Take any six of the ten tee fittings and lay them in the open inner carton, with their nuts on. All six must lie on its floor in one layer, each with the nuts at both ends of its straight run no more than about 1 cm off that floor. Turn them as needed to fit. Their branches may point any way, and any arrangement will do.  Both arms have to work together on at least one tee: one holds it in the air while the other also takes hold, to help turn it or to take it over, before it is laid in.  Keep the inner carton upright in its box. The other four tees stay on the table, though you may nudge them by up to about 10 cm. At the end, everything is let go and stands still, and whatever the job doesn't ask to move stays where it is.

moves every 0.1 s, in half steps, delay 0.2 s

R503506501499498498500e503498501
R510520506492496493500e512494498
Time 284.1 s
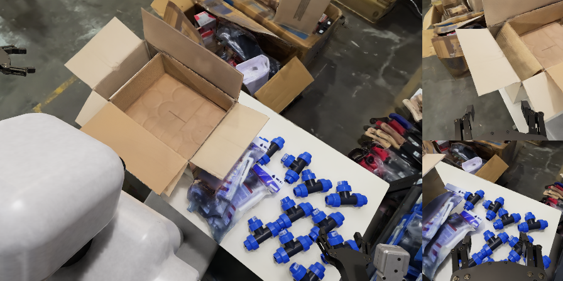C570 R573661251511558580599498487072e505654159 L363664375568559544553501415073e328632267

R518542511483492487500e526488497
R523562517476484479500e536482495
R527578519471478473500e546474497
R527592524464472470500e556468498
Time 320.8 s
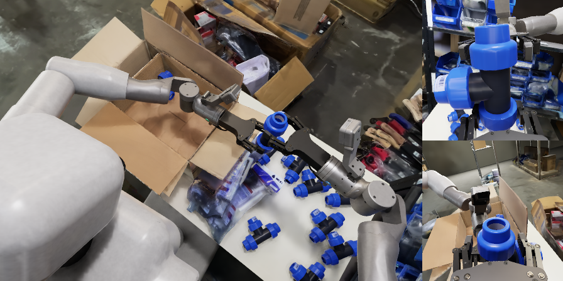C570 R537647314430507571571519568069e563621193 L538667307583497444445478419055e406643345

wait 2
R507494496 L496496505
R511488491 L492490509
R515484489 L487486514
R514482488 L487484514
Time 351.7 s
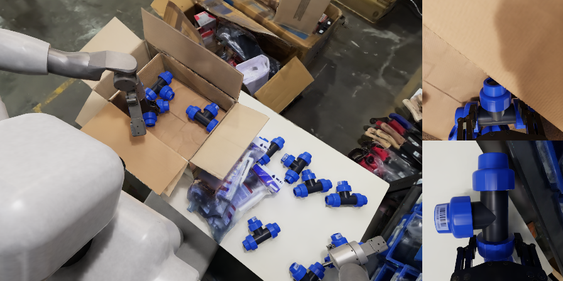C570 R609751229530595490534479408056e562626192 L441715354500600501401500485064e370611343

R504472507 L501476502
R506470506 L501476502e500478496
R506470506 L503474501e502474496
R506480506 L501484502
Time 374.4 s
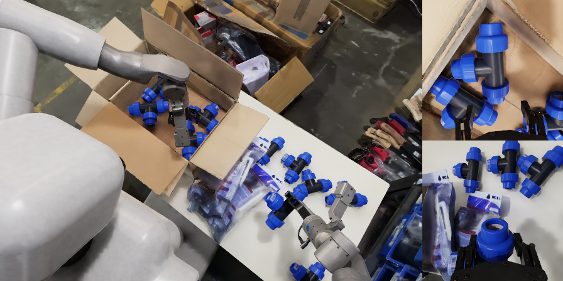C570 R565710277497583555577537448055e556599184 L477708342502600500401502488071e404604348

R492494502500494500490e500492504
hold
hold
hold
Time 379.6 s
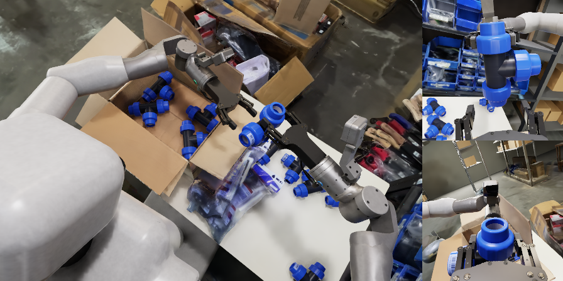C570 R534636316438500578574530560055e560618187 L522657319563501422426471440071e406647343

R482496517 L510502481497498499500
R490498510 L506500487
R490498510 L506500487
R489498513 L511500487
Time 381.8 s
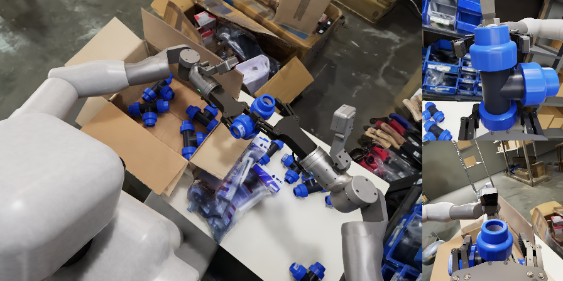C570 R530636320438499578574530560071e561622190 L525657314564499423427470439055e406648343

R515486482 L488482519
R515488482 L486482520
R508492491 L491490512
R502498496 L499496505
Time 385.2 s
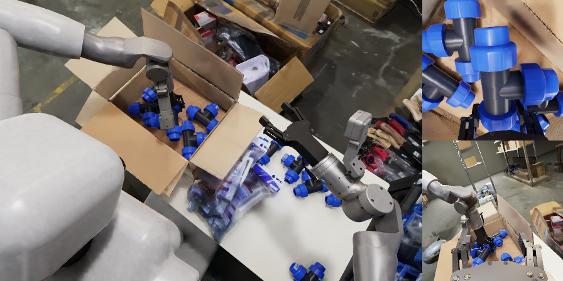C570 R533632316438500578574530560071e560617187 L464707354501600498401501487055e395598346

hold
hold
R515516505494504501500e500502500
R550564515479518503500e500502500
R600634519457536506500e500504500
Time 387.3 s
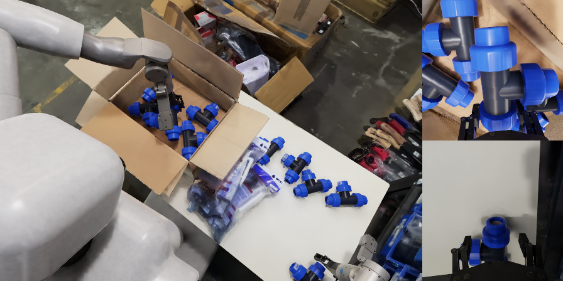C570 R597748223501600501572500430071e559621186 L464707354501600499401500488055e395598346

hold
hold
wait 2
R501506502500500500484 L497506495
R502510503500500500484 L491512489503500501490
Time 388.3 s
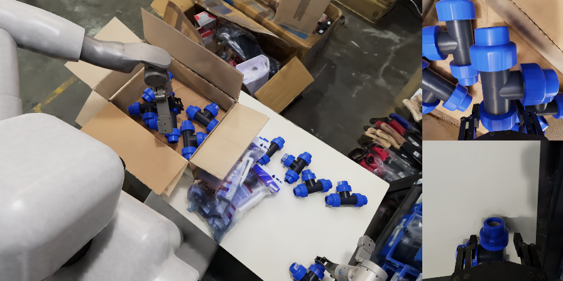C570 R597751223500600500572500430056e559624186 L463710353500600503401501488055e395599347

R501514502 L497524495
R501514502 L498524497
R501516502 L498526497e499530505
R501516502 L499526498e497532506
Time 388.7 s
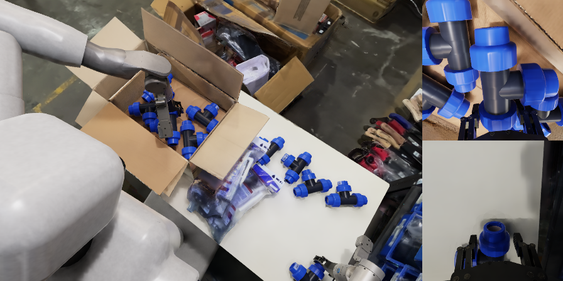C570 R597754223500600500572500430056e559627187 L463715352501600503401501488055e395604348

R501516502 L497528495
R501516502 L499526498
R500516500 L499526498
R500516500 L497526499
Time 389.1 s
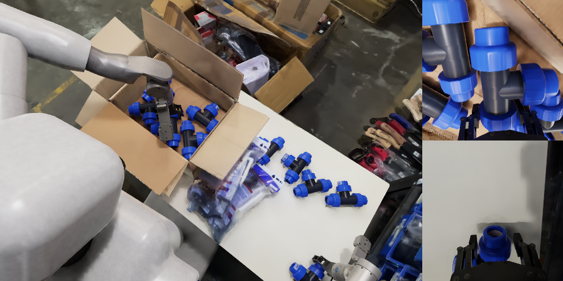C570 R597757223500600500572500430056e559630188 L463719352501600503401501488055e395608348

R501516502 L497520499
R501516502 L497516499e495522503
R501508502500502500460 L499510498500500500514e494520501
R501502502500502500460 L498506497498498501509
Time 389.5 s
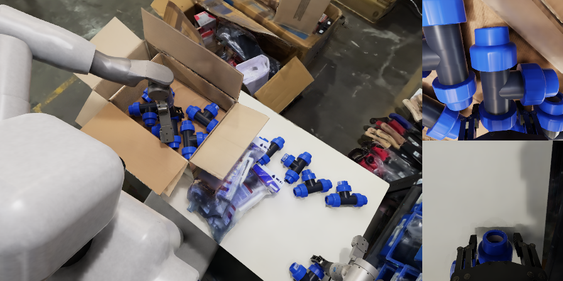C570 R597760223500600500572500430056e559632189 L462723352500600503401501489055e396610349

R501500502502500499460 L499502498498500501507
R501500502502500499463
R500500500500500500463
R499500498500500500463
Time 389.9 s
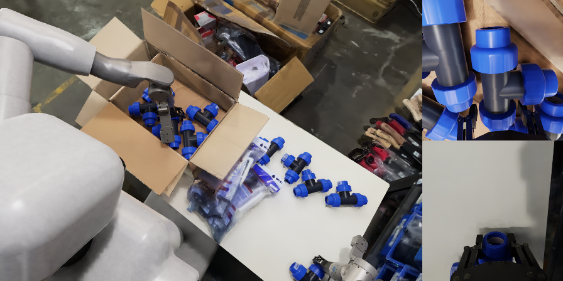C570 R597761223500600500571500430037e559633189 L463724352500600503401501489063e395612349

R500490500 L499492498
R500480500 L499482498
R502474499 L500476500
R502474499 L500476500
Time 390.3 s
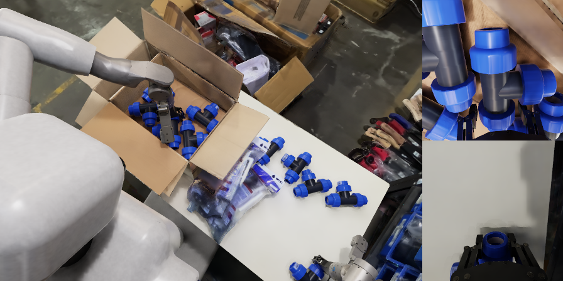C570 R597760223500600501571500430037e559632188 L462723352500600503401500488063e395612349

R502474499 L500476500
R502472499 L502474499
R502472499 L502474499
R503474501 L501476502
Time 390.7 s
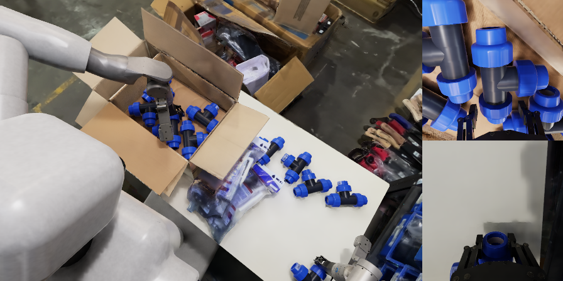C570 R597755223500600501571500430037e559628187 L462719351500600502401500488063e394610349

R502474499 L501476502500500500509
R503472501 L500474500500500500509
R503472498 L502474499500500500506
R503474501 L500476500
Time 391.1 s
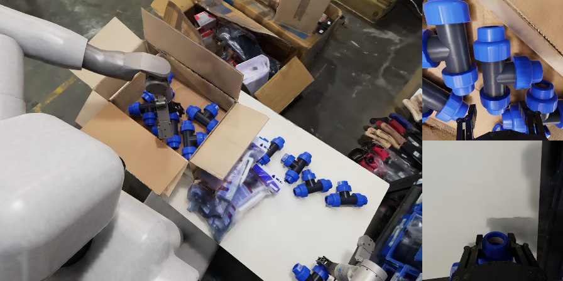C570 R597750223500600501571500430037e559623186 L462714351500600502401500488068e392607348

R503474501 L501476502
R503474501 L500474500e499472494
R503482501 L502484499e501476495
R503492501 L502494503
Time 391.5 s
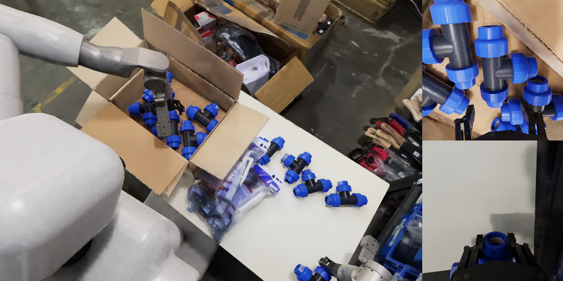C570 R597745223500600500571500430037e559619185 L462709351499600502401500488071e391605348

R501496502
R503498501
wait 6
R494498510502500503490e500500500
R474494540510500510490e500502500
R450486582524498518490e501502502
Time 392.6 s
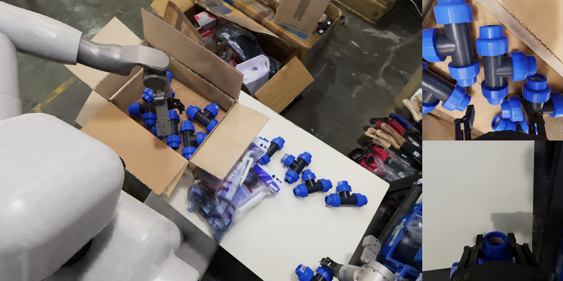C570 R597744223500600500571500430037e559618185 L462708351500600502401500488071e392603347

R424472617535498526490e501502502
R404452642542496534490e501504502
R391426659549492541490e501506502
R380400665554492545490e502508503
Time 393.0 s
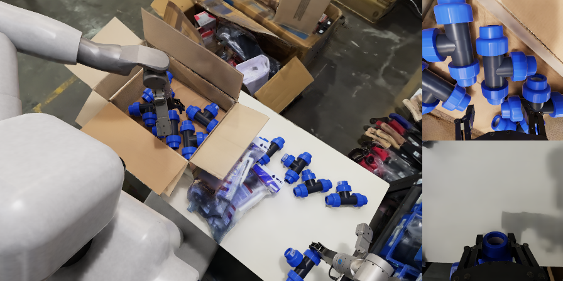C570 R585739240485597519570524433037e559618185 L462708351500600502401500488071e392603347

R377374660556490546490e502506503
R377350644557488548490e502506503
R384334624556486549490e502506503
R395328599552486546490e502506503
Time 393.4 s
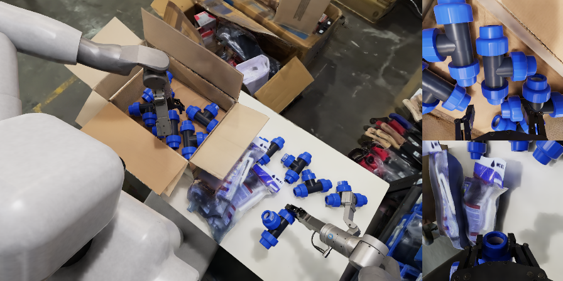C570 R557713276450568553555573460037e559619186 L462708351500600502401500488071e392603347

R407330576547486542490e502504503
R424342553541486536490e502504503
R443366533534486531490e502506503
R460398518526490525490e502506503
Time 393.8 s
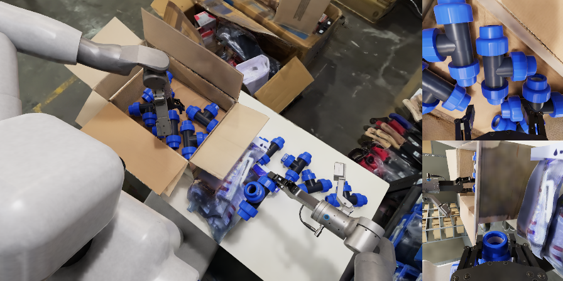C570 R540683291430533564534593489037e560620186 L462708351500600502401500488071e392603347

R475440509515494514490e501502502
R489474504506498506490e501502502
R497492502
R496498500
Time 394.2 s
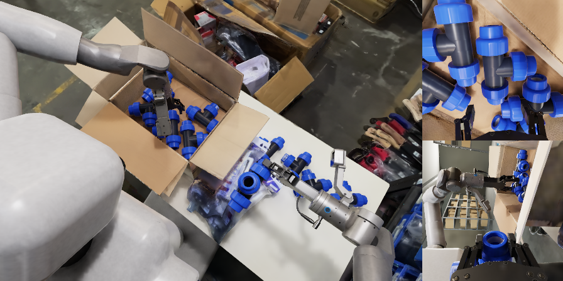C570 R534666294423513563521598505037e560620187 L462708351500600502401500488071e392603347

hold
hold
hold
hold
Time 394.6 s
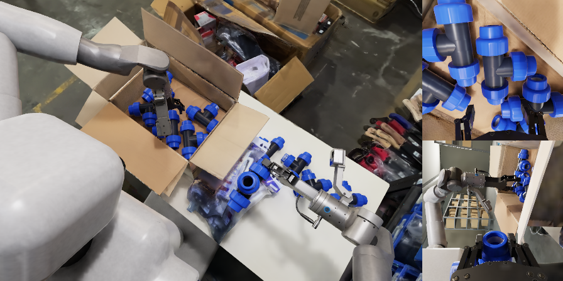C570 R533665294423513563521598505037e560620187 L462708351500600502401500488071e391603347

hold
L516500472487500489500e487512501
L561492410457496465500e460544502
L608456362426490439500e433576499
L626402370416484421500e417588492
L605368426428478422500e418576482
L561396477453480446500e441548481
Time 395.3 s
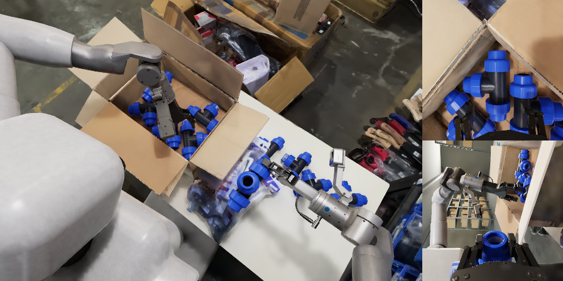C570 R533665294423513563520598505037e560620187 L479701331531589466406526480071e383611347

L519456501482490480500e473520490
L501494502
hold
hold
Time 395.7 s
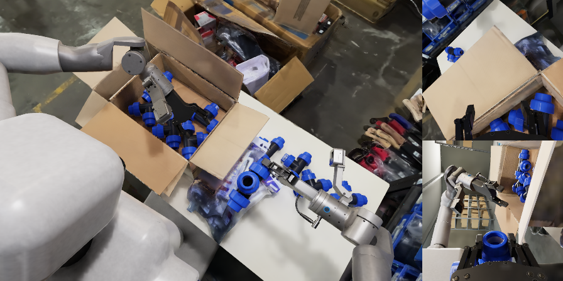C570 R533665294423513563520598506037e560620187 L490684325560563450420545461071e373621345

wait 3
L515492473492500493500e503510501
L547464409466500480500e516532504
L578424343433498467500e531562505
L585390322412494463500e539584501
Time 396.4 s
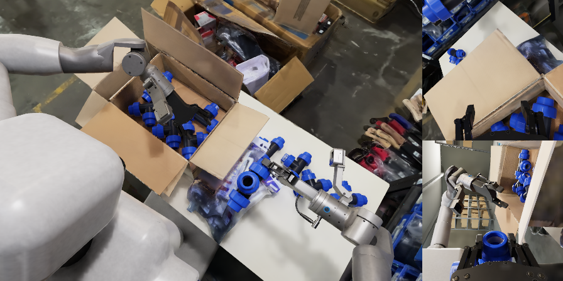C570 R533665294423512563520598506037e560620187 L493682321563557447422545457071e374623345

L574376352406488468500e537592493
L555386402415484477500e529584486
L530426448444488486500e517558486
L509472479476496495500e508526493
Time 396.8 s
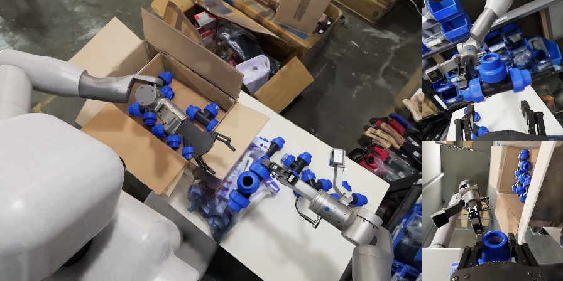C570 R533665294423512563520598506037e560620187 L511656289576496436438523425071e381638344

L501492495
L501496497
hold
hold
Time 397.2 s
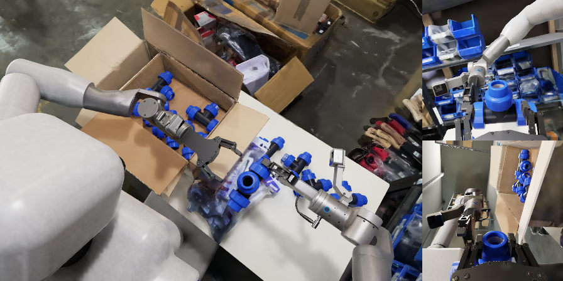C570 R533665294423512563520598505037e560620187 L512653287578488438440517422071e382643343

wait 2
R494500506 L505498493499502498483
R486502512 L510496485499502498483
R481500515 L516498484499502498489
R481498515 L516500484498502497500
R482498517 L517500486
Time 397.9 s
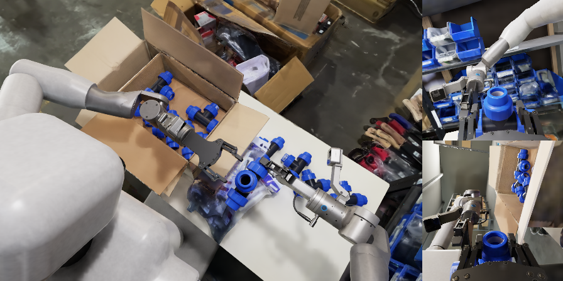C570 R531666296423513563520598504037e560621187 L514652284576487437439517423056e385644343

R482498517 L517500486
R488496511 L511500491
R497494506 L503502498501500502460
R502494503 L501502502501500502460
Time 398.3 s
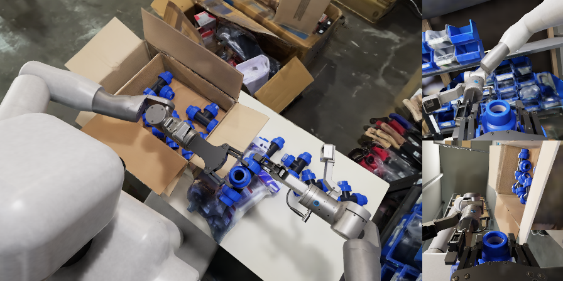C570 R528667298423513563520598504037e560623188 L516651282576485437439517423056e388646343

R502494503 L501500502500500500460
R501496502 L501500502500500500464
R501496502 L501500502500500500464
R501496502 L501500502500500500464
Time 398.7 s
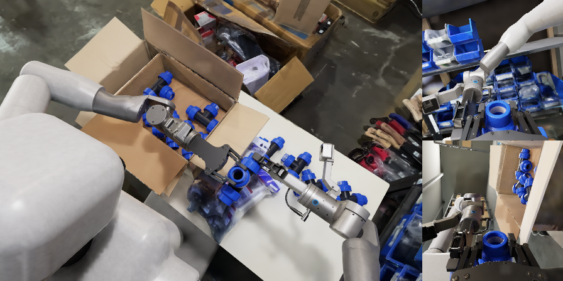C570 R528667299423513563520598505037e560624188 L517652281576485437439517423037e389646343

R501496502501500502536
R501498502501500502536
R500500500500500500531
R499504498499500498512
hold
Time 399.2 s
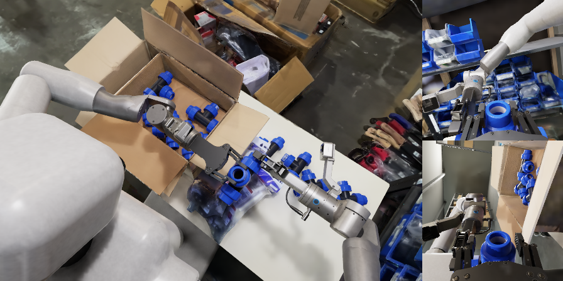C570 R528666299423512563520598506065e560624188 L517652282576486437439517423037e389646343

hold
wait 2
R504494495 L493494504
R511488491 L489490509
R513482490 L488488511
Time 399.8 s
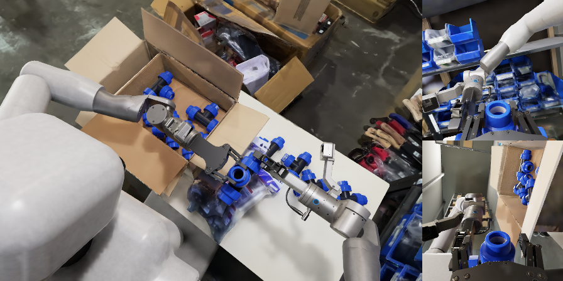C570 R528666299423512563520598506072e560623188 L517652282576486437439516423037e388646344

R515482489 L488486511
R515482489 L486486512
R515482489 L486486512
R515482489 L488486511
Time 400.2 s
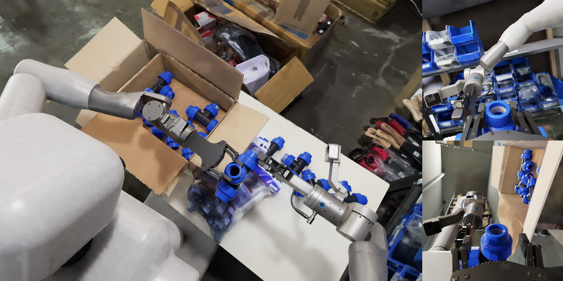C570 R530663297423512563520598505072e560620187 L514649283576485436438516423037e386644344

R516482491 L488486511
R509488495 L493492508
R504494500 L498496504
hold
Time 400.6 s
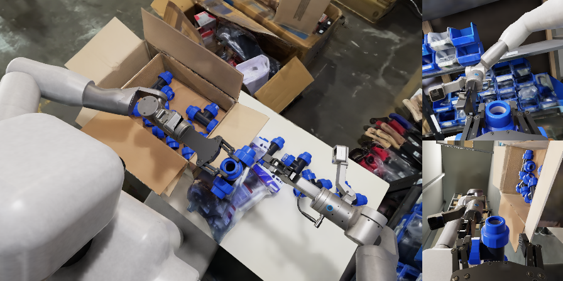C570 R533660295423512563520598505072e559617186 L512647285576485437439516423037e383642344

hold
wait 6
L498502504510502497490e499494503
L488508511531510489490e502478508
L476522527556518482490e502458512
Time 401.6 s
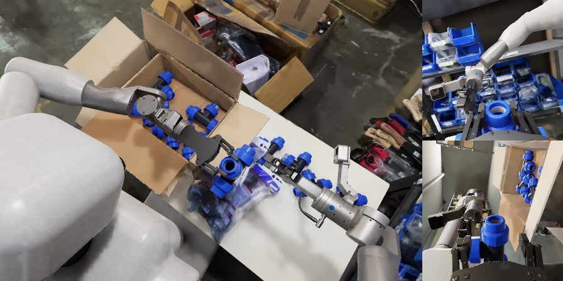C570 R533659295423512563520598505072e559617186 L511647286576486436438518423037e382641344

L466548554580526479490e503440517
L455572590598532486490e502428515
L447586634607530494490e498424513
L442582669608526503490e494424506
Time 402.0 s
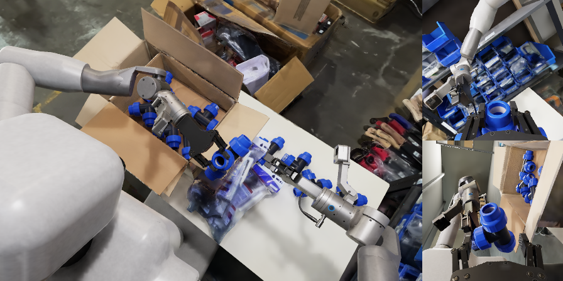C570 R533659295423512563520598505072e559617186 L504655292562511423432555453037e383633346

L439564684596520512490e494432501
L447536669577512514490e495446499
L466514614547504510490e495466499
L486502547518500503490e497486499
